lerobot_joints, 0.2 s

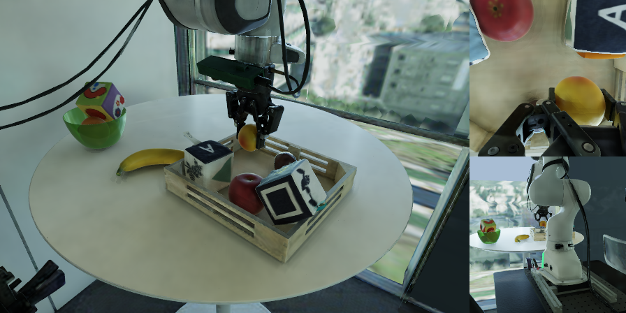R joints -7 33 -4 -96 3 128 1, 663 -121 91, -2 1 -100, 19 98 0, 55. Camera 159 -417 382, 72 48 -50, 57 -82 3
{"j1.pos": -7.4, "j2.pos": 32.8, "j3.pos": -3.5, "j4.pos": -96.1, "j5.pos": 2.6, "j6.pos": 127.7, "j7.pos": 1.1, "grip.pos": 62}

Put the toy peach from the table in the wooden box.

{"j1.pos": -7.5, "j2.pos": 34.5, "j3.pos": -3.3, "j4.pos": -98.3, "j5.pos": 2.9, "j6.pos": 132.9, "j7.pos": 0.7, "grip.pos": 17}
